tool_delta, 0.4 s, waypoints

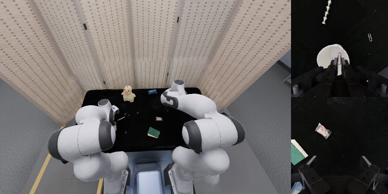R 240 900 602, 0 100 0, 84 0 54, 85. L -290 988 485, -1 100 -1, 78 0 -62, 7. Camera 1109, 1 78 63, 100 -1 0

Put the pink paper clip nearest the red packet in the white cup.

R500500500500500500499 L494492500500502500493
